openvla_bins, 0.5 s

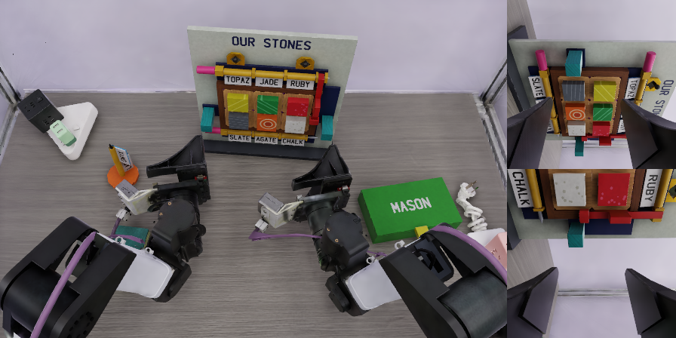R 135 -10 861, -20 -83 52, 1 -53 -85, 72. L -107 -28 871, -15 -84 53, 0 -53 -85, 72. Camera 861, 1 -54 -84

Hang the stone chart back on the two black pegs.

128 129 128 128 128 128 212 128 127 127 129 128 127 211
